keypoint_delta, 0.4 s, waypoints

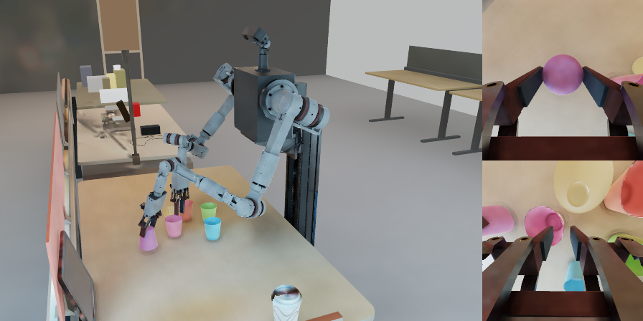R -272 850 1680, -8 99 -12, 54 14 83, 27. L -383 863 1526, -31 94 15, 40 -1 92, 58. Base. Head 0 50. Camera 956, 0 34 94, 100 0 0

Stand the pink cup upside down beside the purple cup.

R496537497498501497503502504 L500500500484501462517500538 E500499
